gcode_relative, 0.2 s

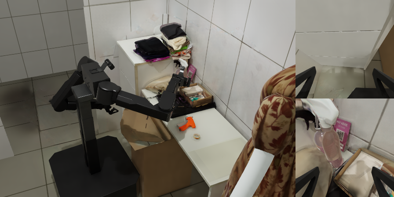R 725 -128 168, 75 55 -35, 58 -81 -2, 91. L 317 264 -204, 85 8 -52, 0 -99 -15, 100. Base. Camera -339 -1622 1239, 38 73 -56, 89 -46 0

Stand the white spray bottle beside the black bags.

T1 G91 G1 X-2.9 Y11.0 Z-0.1 A1.8 B-3.1 C3.2 S94.6
